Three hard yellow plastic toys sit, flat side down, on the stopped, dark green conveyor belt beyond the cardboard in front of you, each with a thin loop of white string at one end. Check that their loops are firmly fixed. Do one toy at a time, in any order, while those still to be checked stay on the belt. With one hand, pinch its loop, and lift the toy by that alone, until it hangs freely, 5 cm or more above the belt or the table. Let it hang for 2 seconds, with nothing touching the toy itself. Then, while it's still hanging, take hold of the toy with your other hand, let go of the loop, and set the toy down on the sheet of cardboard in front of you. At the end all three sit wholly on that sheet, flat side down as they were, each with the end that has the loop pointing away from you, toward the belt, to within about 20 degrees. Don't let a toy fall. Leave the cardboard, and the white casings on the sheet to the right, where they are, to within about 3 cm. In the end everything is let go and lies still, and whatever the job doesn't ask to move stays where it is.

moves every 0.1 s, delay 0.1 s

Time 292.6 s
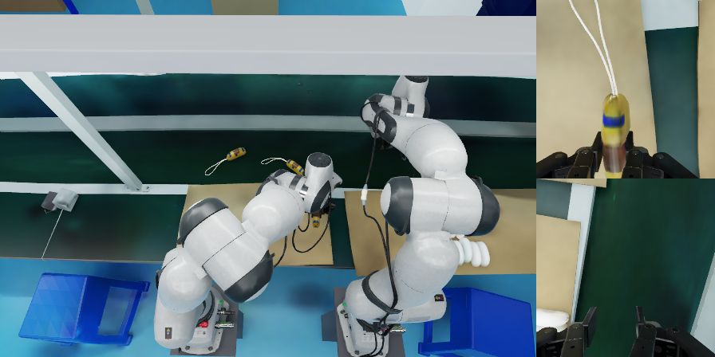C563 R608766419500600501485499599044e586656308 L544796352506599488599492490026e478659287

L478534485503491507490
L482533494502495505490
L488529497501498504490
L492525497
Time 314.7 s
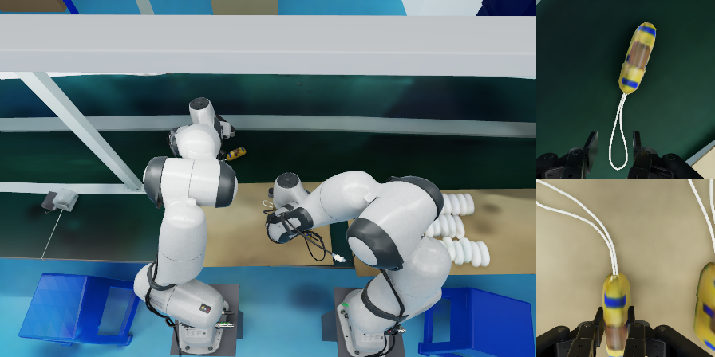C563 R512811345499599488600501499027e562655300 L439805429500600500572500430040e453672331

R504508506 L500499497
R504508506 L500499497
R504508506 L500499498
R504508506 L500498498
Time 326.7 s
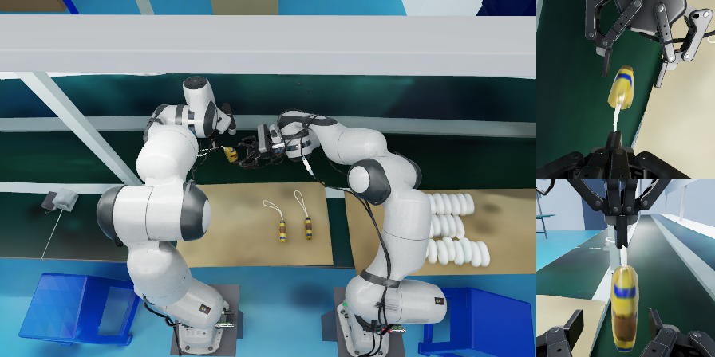C563 R459782416403525494494501600071e576692343 L445766415499600500529500404002e442653304

R496500505500502503500
R498499502
R500498501
R501497499
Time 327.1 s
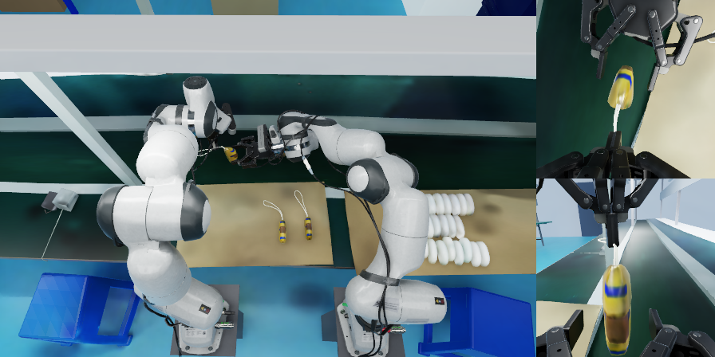C563 R457783418403522495496502600071e576695345 L445766415499600500529500404002e442653304

R502497499
R502498498
R503499498
R503499498
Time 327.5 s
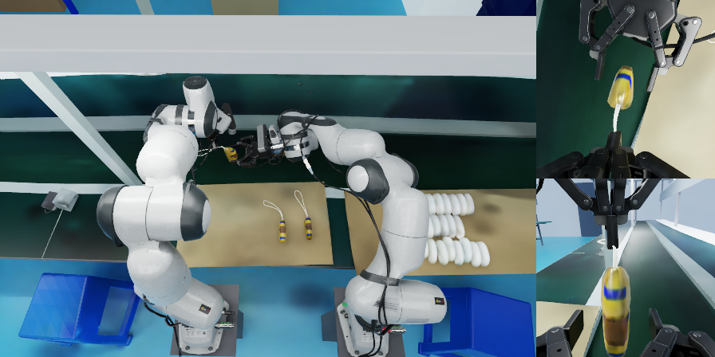C563 R457782418403522496496501600071e576695345 L445766415499600500529500404002e442653304

R503499498
R502499497
R501499497
R501499496
R501500496
R502500496
R502500497
R502499497
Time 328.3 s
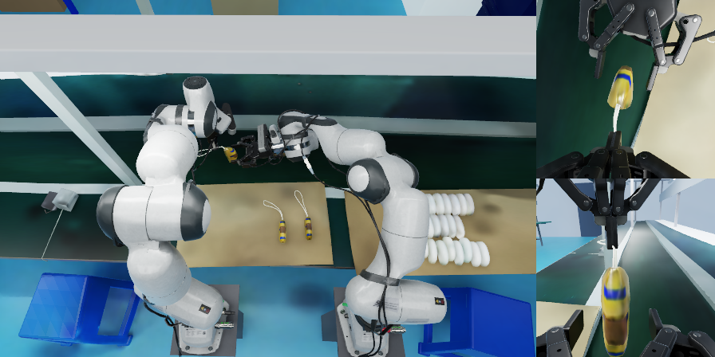C563 R457782418403522496496501600071e577695345 L445766415499600500529500404002e442653304

R502499498
hold
hold
hold
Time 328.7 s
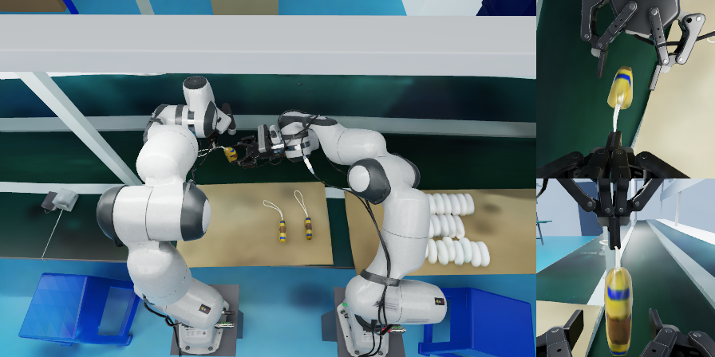C563 R458782418403522495496501600071e577694344 L445766415499600500529500404002e442653304

hold
hold
hold
R499501501500500500460
R498501501500500500460
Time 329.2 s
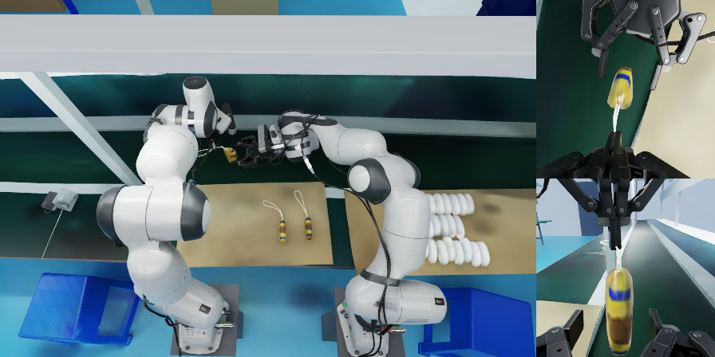C563 R458782417403522495496501600071e577694344 L445766415499600500529500404002e442653304

R498501501500500500460
R498501501500500500460
R498501501500500500462
R498501501500500500469
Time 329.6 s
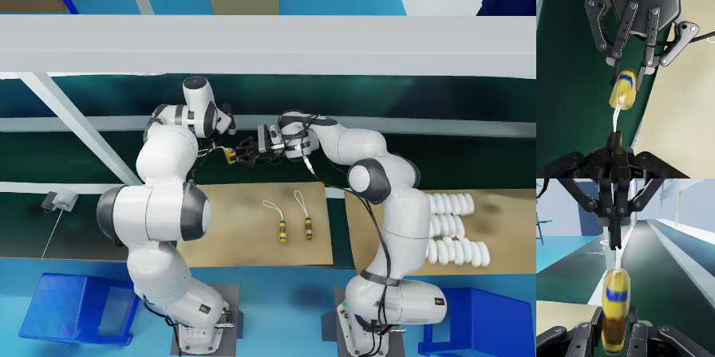C563 R458782417403522495496501600029e577694344 L445766415500600500529500404002e442653304

R498501501500500500472
R498501501500500500472
R498501501500500500472
R498501501
R499501501
R499501501
R499501502
R499501502
R499501502
R499500502
R500500502
R500500502
R500500502 L495500498500500500540
L489500496500500500540
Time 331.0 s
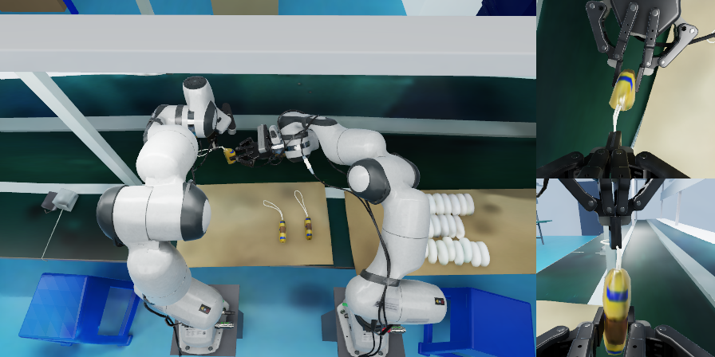C563 R457782417403523495495501600027e577694344 L445766415500600500529500404002e442653304

R500500497497500498490 L471500491500500500540
R502501493493500495490 L456500485500500500529
R506501481485500488490 L442499479500500500516
R510500469478500481490 L435498475
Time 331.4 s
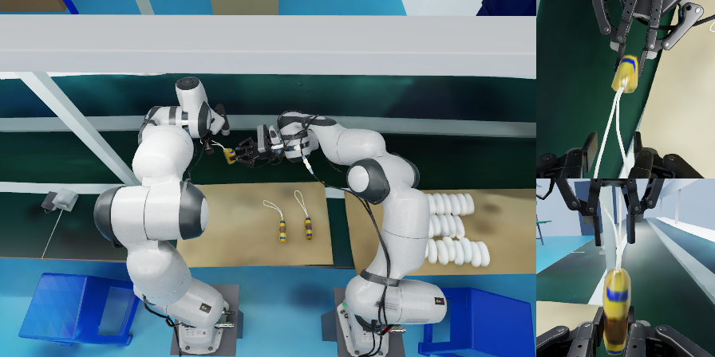C563 R457783417403523495496504600027e576693344 L437767414500600499529499404044e441652304

R517500451471502470490 L446496477
R523499436466503462490 L458496480
R529498427466508455490 L478497487
R534498423467511452490 L490498492502501502500
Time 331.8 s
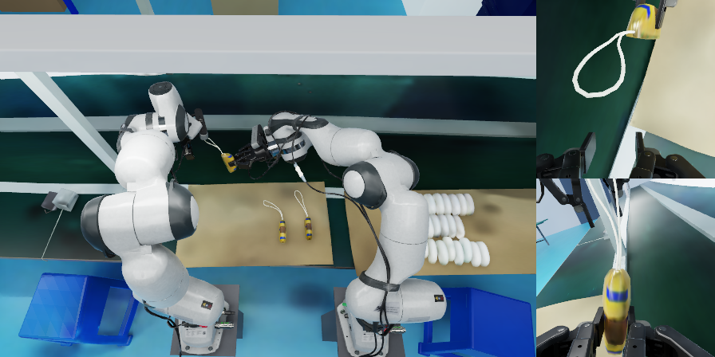C563 R457784408410542488504535594027e571684338 L421766409501600498530498405046e436651301

R538499425472516452490 L497499496502501502500
R535501442481513463490 L498499498502501502500
R536503445484515465490 L498499498502501503500
R533506461489511474490 L498498498502501503500
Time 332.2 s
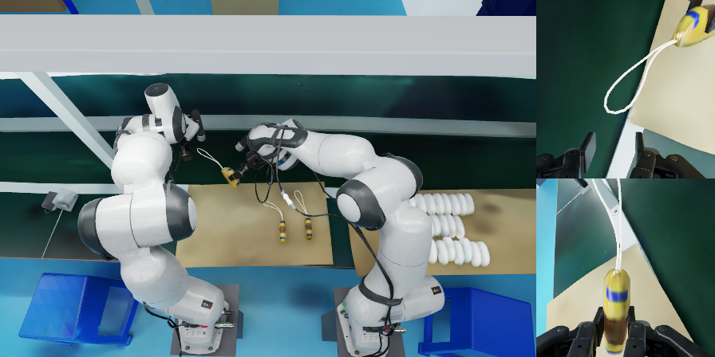C563 R461782390431570482533553578027e563668322 L420766408502600498530498405046e436651300

R536509456489516470490 L498498498502501502500
R535509451489519467490 L499498498
R532507457492516471490 L500498498
R531508450494520469490
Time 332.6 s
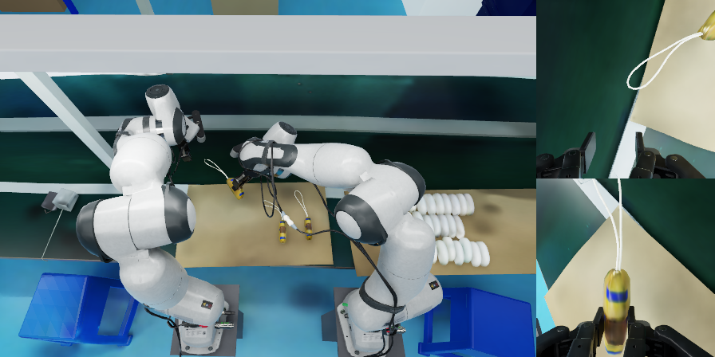C563 R466784378449584481559551563027e559662313 L419766407500600500528500404046e435651299

R534511448495523468490
R534511458497520473490
R534519453499523473490
R537525450500526472490 L499501501
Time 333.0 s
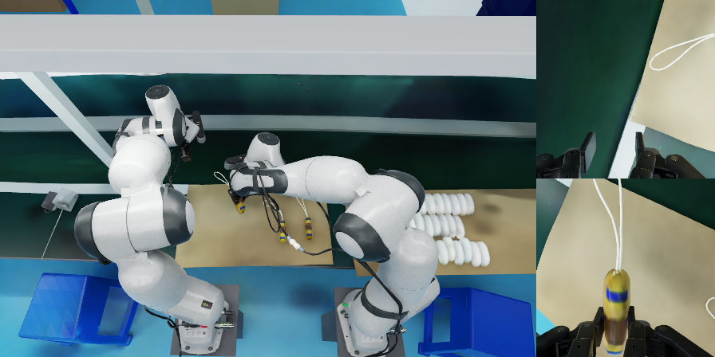C563 R469786365469593483582536545027e556659304 L420766407500600500528500404046e435650298

R538534450501530471490 L499501501
R536538451503531473490 L499501501
R531539463504526478490
R527540475505521483490
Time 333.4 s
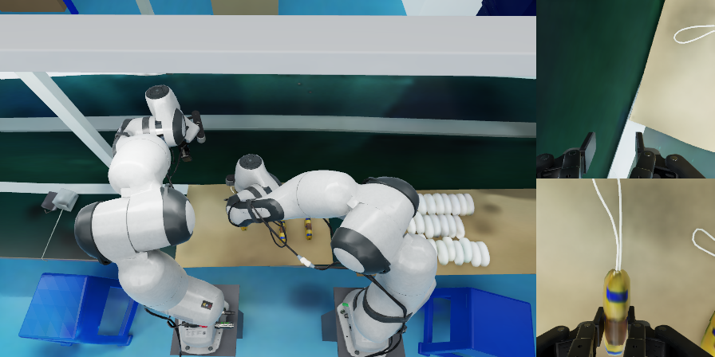C563 R474796350490599487598512517027e553658299 L419766407500600500529500404046e435650298

R523538489504513489490
R519538498503508492490
R516534502502503494490
R514529503502501495490
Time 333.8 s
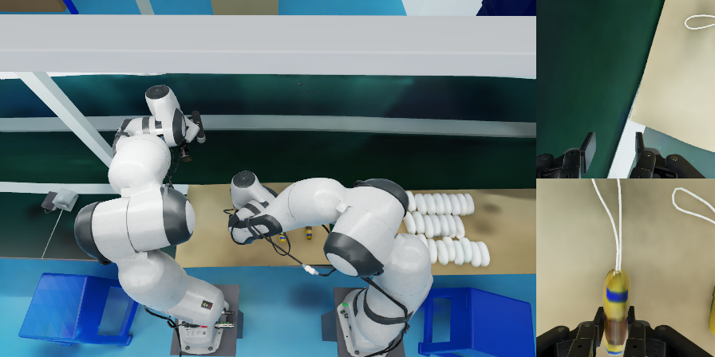C563 R477805345497599490600503502027e549659299 L419766407500600500529500404046e435650298

R512522502502500496490
R510516502502500497490
R509512502502499497490
R509510502501499497490
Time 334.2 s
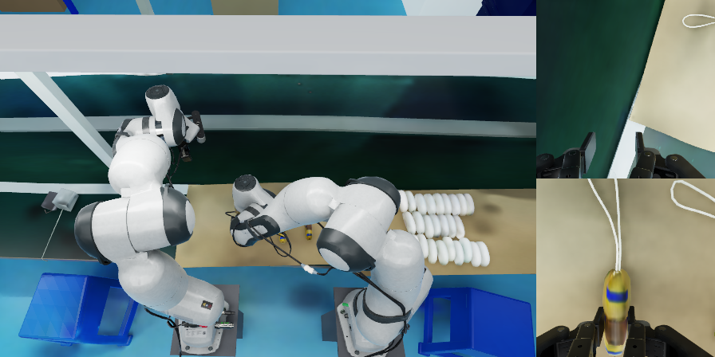C563 R478810345498600491600502500027e546662302 L419766407500600500529500404046e435650298

R510509501501499496490
R510508501501499496490
R510508501501499496490
R510508501501499496490
R510508501501499496490
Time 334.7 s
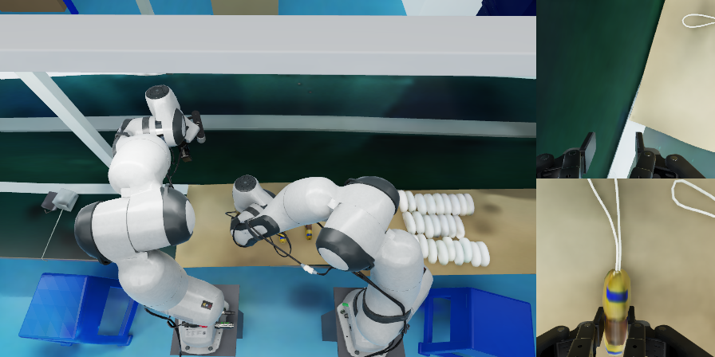C563 R478811345498600491600502500027e546662302 L419766407500600500529500404046e435650298

R510508501501499497490
R510508501500499497490
R509508501
R509508501
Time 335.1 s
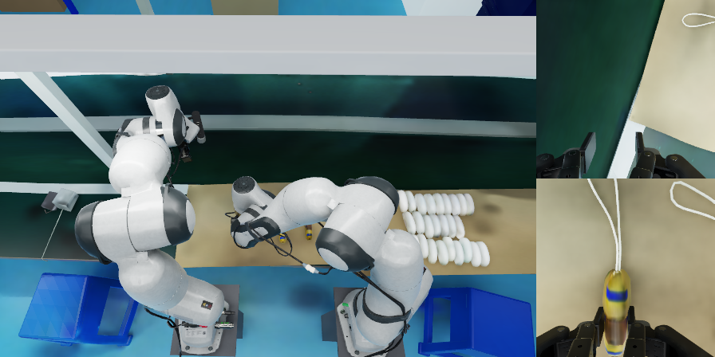C563 R478811345499600492600501500027e546662302 L419766407500600500529500404046e435650298

R509508501
R509508501
R509508501
R509508501
R509508501
R509507501
R509507501
R509507501
R509507501
R504507500499499498540
R499506500499499498540
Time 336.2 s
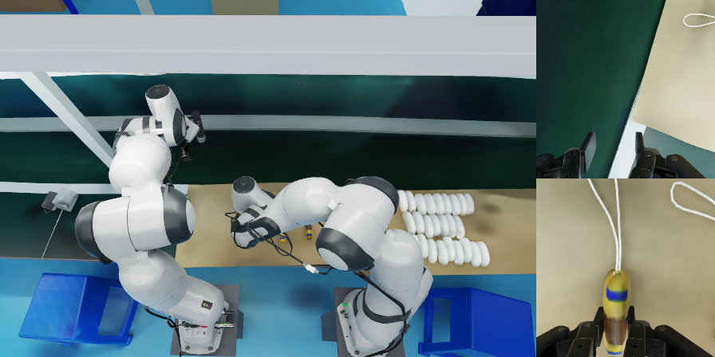C563 R478811345499600492600501501027e546662302 L419766407500600500529500404046e435650298

R499505500499500498540
R498502501499500499536
R495484501500500500523
R494468501500500500510
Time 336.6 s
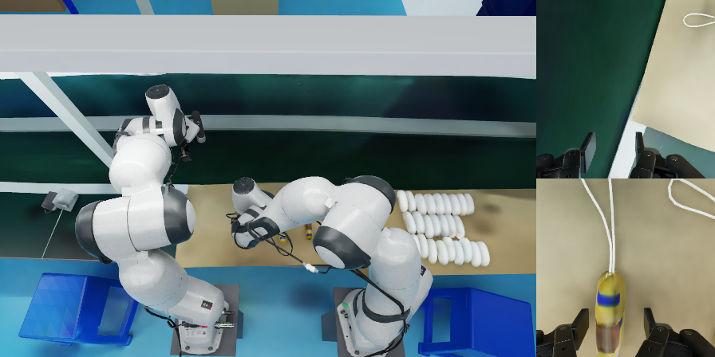C563 R479814345501600492600499501066e545663303 L419766407500600500529500404046e435650298

R495444500
R497423498
R499414497
R501413495
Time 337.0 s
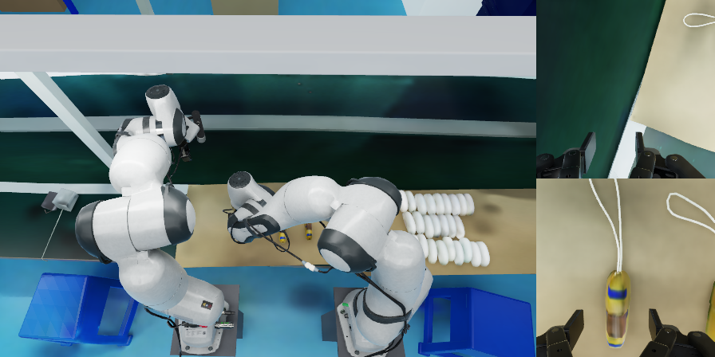C563 R478804347502600491600498501071e548660300 L419766407500600500529500404046e435650298

R502431493
R502450492
R501471492
R501484492
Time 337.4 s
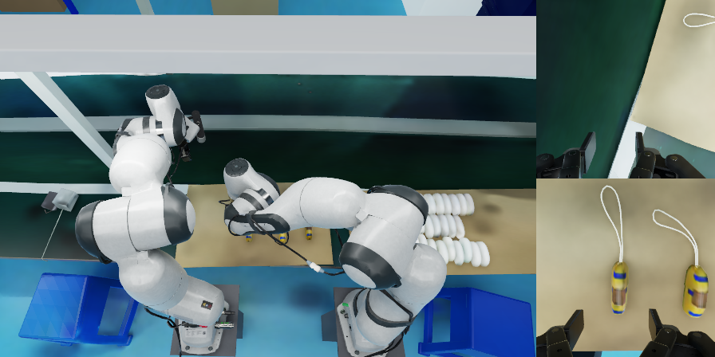C563 R478786348502600493600498501071e556654292 L419766407500600500529500404046e435650298

R500490492
R500490492
R500490492
R500490492
R500490492
R500491493
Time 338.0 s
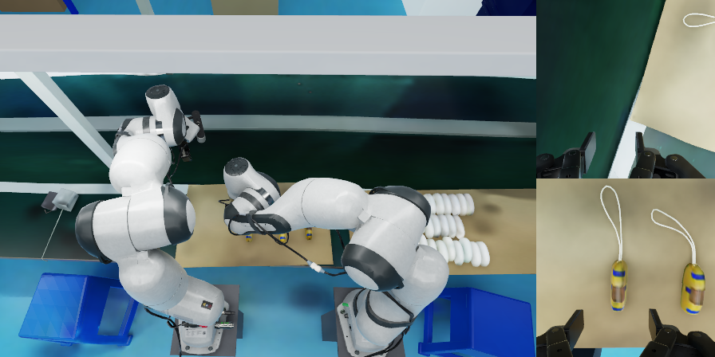C563 R478785347503600493600497501071e557653292 L419766407500600500529500404046e435650298

R500492495
R501496496
R501499497
R501502498
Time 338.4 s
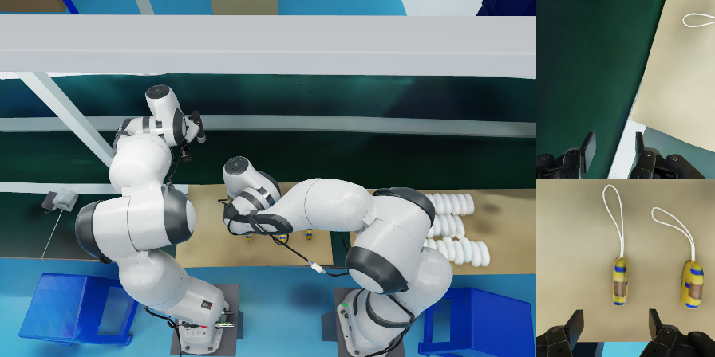C563 R478782346502600492600498501071e558653290 L419766407500600500529500404046e435650298

R500503499
R499502500
R498501501
R498501501
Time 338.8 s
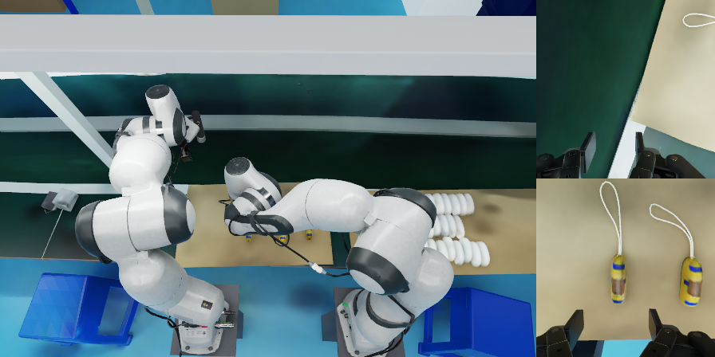C563 R479782345502600491600498500071e558653290 L419766407500600500529500404046e435650298

R498501501
R498501502
R498501502
R498501501
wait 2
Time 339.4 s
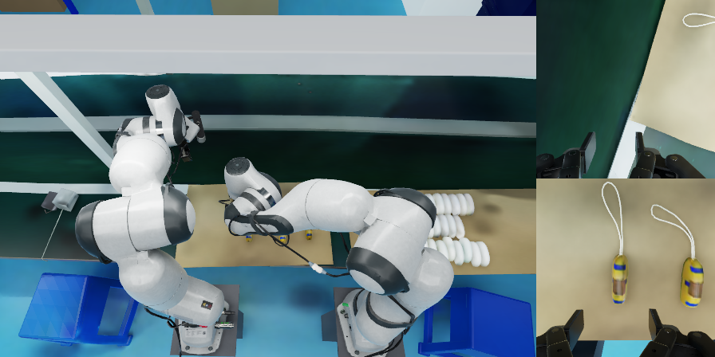C563 R478782345501600492600499501071e558653290 L419766407500600500529500404046e435650298

hold
hold
hold
hold
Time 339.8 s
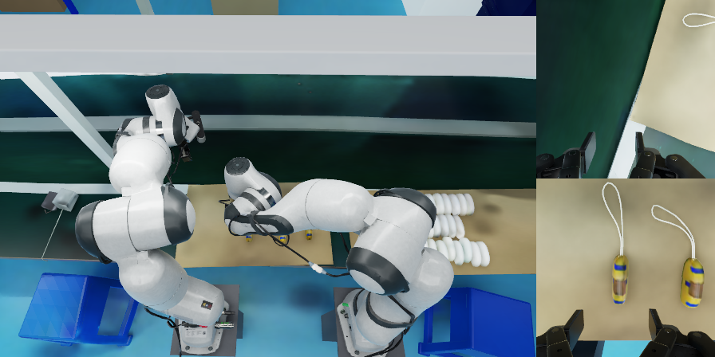C563 R478782346501600492600499501071e558653290 L419766407500600500529500404046e435650298

hold
hold
hold
hold
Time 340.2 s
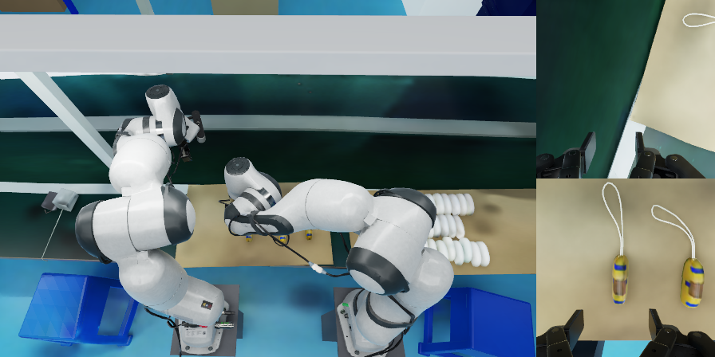C563 R478782346501600492600499501071e558653290 L419766407500600500529500404046e435650298

hold
hold
hold
hold
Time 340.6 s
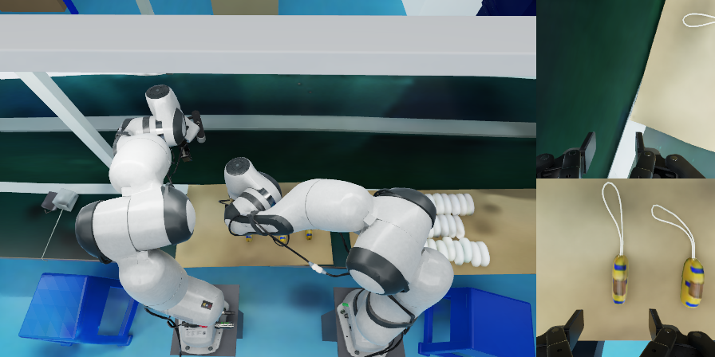C563 R478782346501600492600499501071e558653290 L419766407500600500529500404046e435650298

done
